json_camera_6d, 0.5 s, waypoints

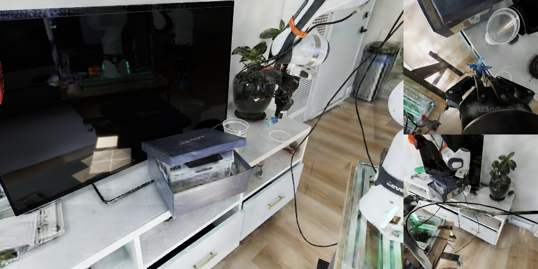R 311 -81 1084, -15 88 45, -9 -47 88, 16. Camera 707, 3 -86 -52
{"arm": {"position": [0.311, -0.081, 1.084], "rotation": [-0.985, -0.086, -0.150, -0.093, -0.466, 0.880], "gripper": 0.016}}

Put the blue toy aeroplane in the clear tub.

{"arm": {"position": [0.185, -0.116, 1.124], "rotation": [-0.808, 0.487, -0.332, -0.556, -0.443, 0.703], "gripper": 0.000}}
